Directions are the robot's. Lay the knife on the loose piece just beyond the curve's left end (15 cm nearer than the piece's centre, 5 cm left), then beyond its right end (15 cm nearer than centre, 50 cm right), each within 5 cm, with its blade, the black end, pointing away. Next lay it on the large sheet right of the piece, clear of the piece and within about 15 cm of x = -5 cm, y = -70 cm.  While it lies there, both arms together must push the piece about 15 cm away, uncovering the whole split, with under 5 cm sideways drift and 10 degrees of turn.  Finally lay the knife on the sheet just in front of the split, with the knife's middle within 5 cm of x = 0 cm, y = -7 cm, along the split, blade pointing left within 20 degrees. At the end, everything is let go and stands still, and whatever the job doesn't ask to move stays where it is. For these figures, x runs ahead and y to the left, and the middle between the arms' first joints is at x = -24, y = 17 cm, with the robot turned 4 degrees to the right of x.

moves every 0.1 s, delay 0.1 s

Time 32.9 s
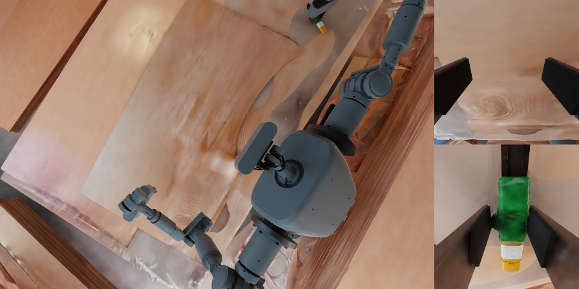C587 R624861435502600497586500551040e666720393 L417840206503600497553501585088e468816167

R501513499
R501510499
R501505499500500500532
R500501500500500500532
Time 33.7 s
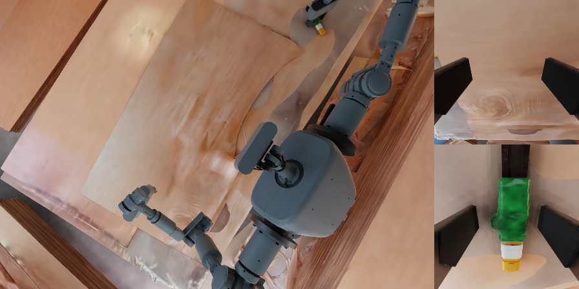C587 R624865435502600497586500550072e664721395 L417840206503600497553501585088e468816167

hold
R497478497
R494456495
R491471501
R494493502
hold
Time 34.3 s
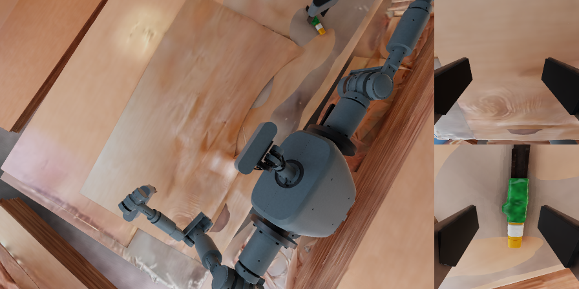C587 R622854433502600497586500551072e672721390 L417840206503600497553501585088e468816167

hold
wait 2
R492498500500498499500e493498504
R470493497500494496500e474493515
R441491488499488494500e449491526
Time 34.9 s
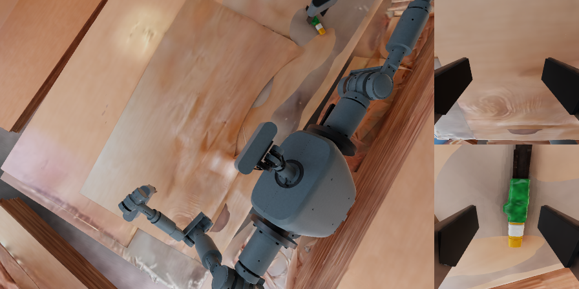C587 R620853433504600497585498553072e668721392 L417840206503600497553501585088e468816167

R414496470498483493500e427496532
R399508445497480492500e411509531
R397519418494478493500e403525524
R406526397492479495500e406537513
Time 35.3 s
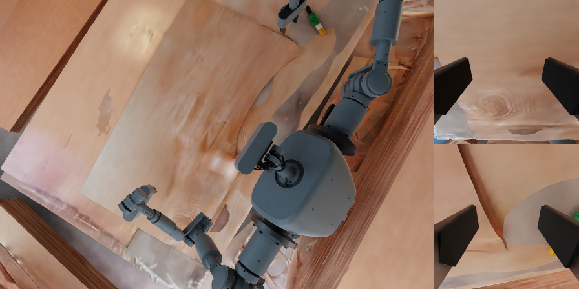C587 R582854416515599496569492572072e638723403 L417840206503600497553501585088e468816167

R424527391491482497500e418544502
R447521403492487498500e438541495
R471512438495492499500e464527494
R490505476498497500500e488510497
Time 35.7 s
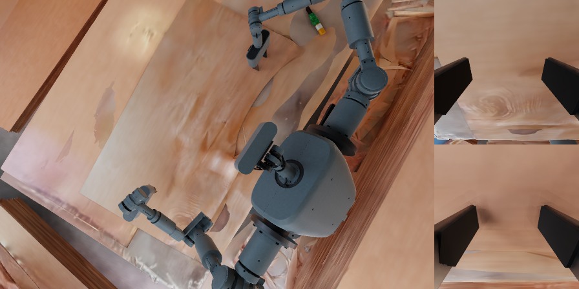C587 R552863375521597489550499587072e606738406 L417840206503600497553501585088e468816167

R498501496
hold
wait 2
L514510504499500498500e510505501
L551532515496499494500e534516502
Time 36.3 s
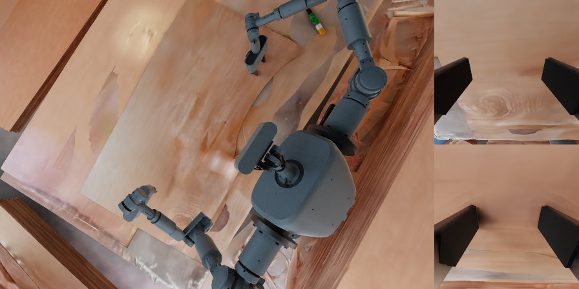C587 R551864371522597488549500587072e603740405 L418840206504600497553501585088e471817167

L591551524494498491500e561525503
L614553527494498489500e576525503
L610540523496498489500e572517502
L574522514498499493500e549509501
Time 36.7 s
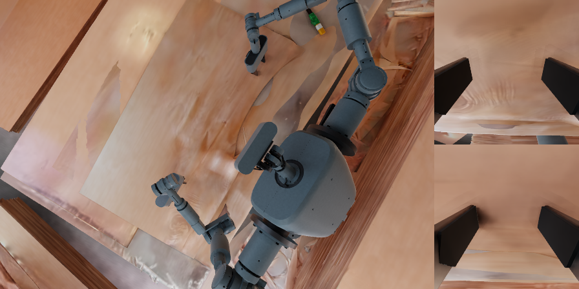C587 R551864371522597488549500587072e603740405 L456859215517598489550501587088e492825168

L530508505499500497500e520503501
L506501501
hold
hold
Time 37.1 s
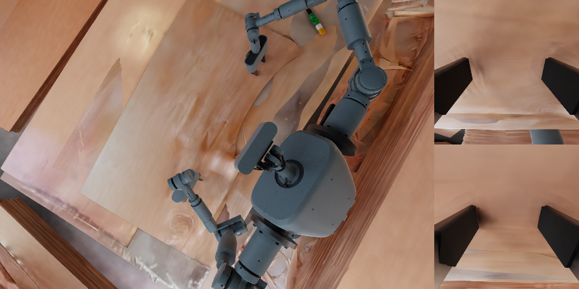C587 R551864371522597488549500587072e603740405 L470863217522597487549500587088e503827168

hold
R498502501 L498502501
R496504502 L496505502
R496504503 L495504502
R496502503 L495501502e488499495
R495501502 L495501503e486499494
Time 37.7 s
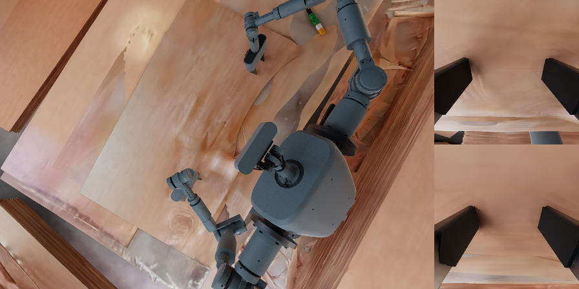C587 R550865373521597489550499587072e603741405 L469864218522597488549500587088e502827169

R495502502 L495502502
R495502502 L496501502
R495502502 L495500502
R494501504 L493500504
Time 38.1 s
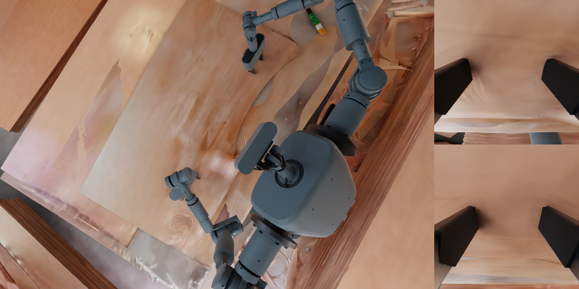C587 R548865374522597489549499587072e601741404 L467865219522597487549500587088e498826168

R492500504 L492500504e486498498
R490500505 L491500505e484497498
R488500507 L488500506
R487500507 L488500507
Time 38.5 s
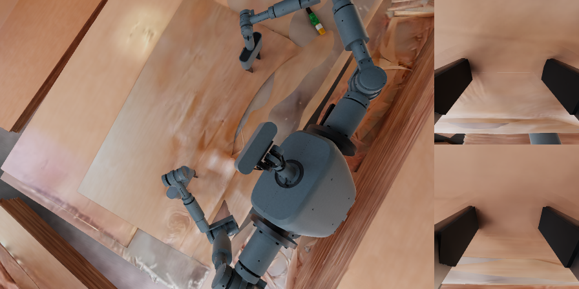C587 R544865376522597488549499587072e599742404 L463865221522597488549500587088e493825168

R488500506 L488500506
R488500506 L488499506
R487501507 L488500507e484496501
R489501506 L489500506e484496500
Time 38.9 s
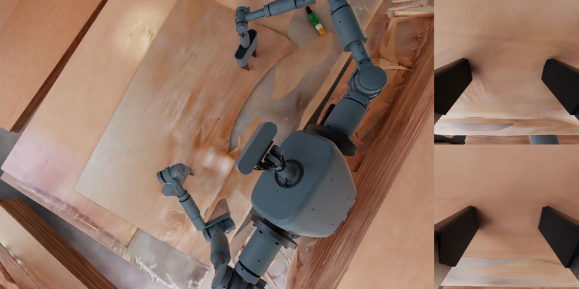C587 R539865379522597488549499587072e595743403 L458865224522597488550500587088e489824170

R489500505 L489499505
R488500506 L489500506
R488500507 L488500506
R488500507 L488499507
